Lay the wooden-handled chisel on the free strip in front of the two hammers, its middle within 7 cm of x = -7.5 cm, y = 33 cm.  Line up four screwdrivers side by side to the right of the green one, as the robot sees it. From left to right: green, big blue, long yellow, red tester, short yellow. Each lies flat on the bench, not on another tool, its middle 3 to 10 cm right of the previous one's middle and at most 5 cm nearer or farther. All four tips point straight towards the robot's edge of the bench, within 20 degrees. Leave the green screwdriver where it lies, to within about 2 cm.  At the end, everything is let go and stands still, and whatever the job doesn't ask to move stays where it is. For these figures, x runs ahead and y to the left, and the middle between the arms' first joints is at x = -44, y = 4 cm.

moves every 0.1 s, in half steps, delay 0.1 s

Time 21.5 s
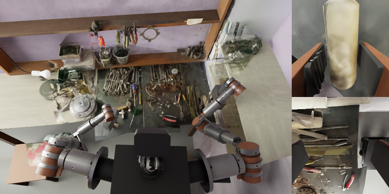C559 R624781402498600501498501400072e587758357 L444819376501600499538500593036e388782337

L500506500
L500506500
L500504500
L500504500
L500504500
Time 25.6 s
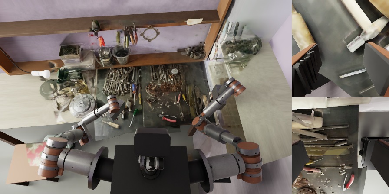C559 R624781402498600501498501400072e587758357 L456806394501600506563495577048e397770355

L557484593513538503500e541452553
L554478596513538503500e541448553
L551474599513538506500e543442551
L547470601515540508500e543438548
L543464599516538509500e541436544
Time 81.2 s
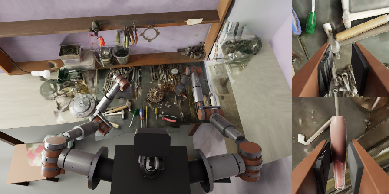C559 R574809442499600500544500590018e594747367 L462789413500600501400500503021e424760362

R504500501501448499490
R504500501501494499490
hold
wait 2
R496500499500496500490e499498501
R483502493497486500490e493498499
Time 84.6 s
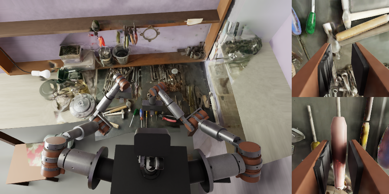C559 R516814401500600499400500501018e574753352 L462789413500600501400500503021e424760362

R500512500e518498513
R502510504
R501508501
R500508500
R500508500
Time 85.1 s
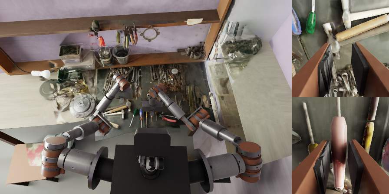C559 R516817401500600500400500501018e576753353 L462789413500600501400500503021e424760362

R500506500
R501506499e513498509
R500506500e513496512
R502504504
R501504501
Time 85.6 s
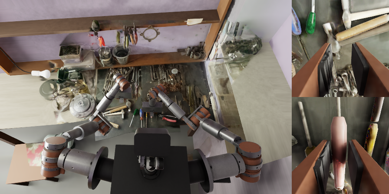C559 R516819401500600500400500501018e577753354 L462789413500600501400500503021e424760362

R500504500
R500506500
R500504500
R501504499e512498508
R500504500e512496511
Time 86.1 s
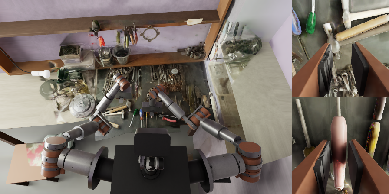C559 R516820400500600500400500501018e577752354 L462789413500600501400500503021e424760362

R503504503
R500504500
R500504500
R500504500
hold
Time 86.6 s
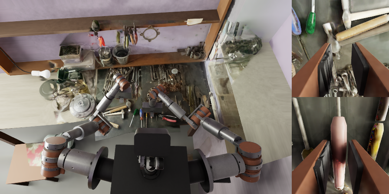C559 R516821401500600500400500501018e578752355 L462789413500600501400500503021e424760362

hold
hold
hold
R500500500500500500514
R500500500500500500505
hold
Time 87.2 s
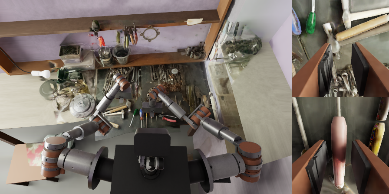C559 R516821401500600500400500501026e578752355 L462789413500600501400500503021e424760362

hold
hold
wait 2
R500488500
R500476500
R500472500
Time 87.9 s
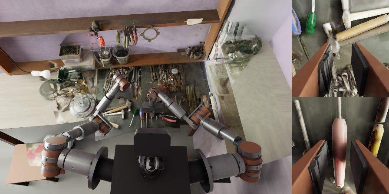C559 R516820401500600500400500501023e578752355 L462789413500600501400500503021e424760362

R500472503
R500472503
R500484500
hold
Re507496507
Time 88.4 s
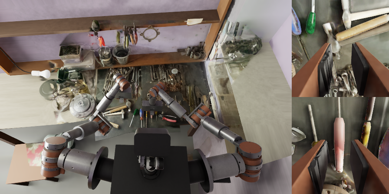C559 R516814401500600500400500501023e579750357 L462789413500600501400500503021e424760362

Re507496507
hold
hold
hold
hold
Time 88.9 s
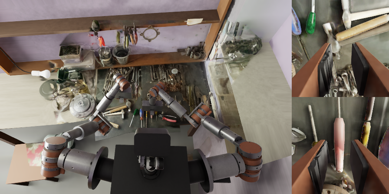C559 R516814401500600500400500501023e579750357 L462789413500600501400500503021e424760362

R504484504e503500503
R519442514501498501500e503498505
R538400523e505496507
R554384524e503492508
R556394518e502492510
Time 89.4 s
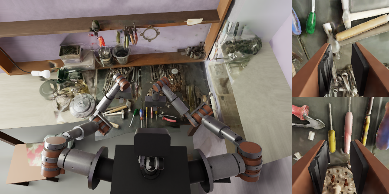C559 R524795404500600500400500500023e580749358 L462789413500600501400500503021e424760362

R540432512499504501500e502494507
R514476505e500496503
hold
hold
hold
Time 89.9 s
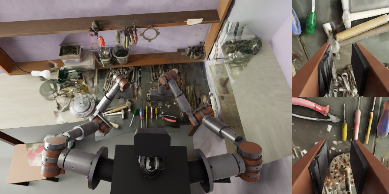C559 R529786406500600500400500502023e580748360 L462789413500600501400500503021e424760362

hold
hold
hold
hold
hold
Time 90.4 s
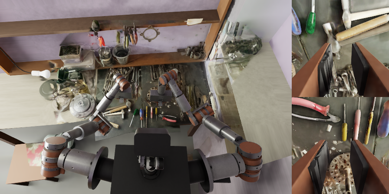C559 R529786406500600500400500502023e580748360 L462789413500600501400500503021e424760362

hold
hold
hold
hold
hold
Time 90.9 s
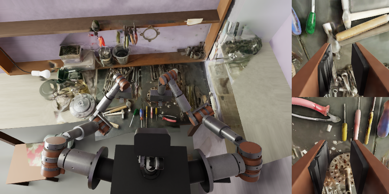C559 R529786406500600500400500502023e580748360 L462789413500600501400500503021e424760362

done
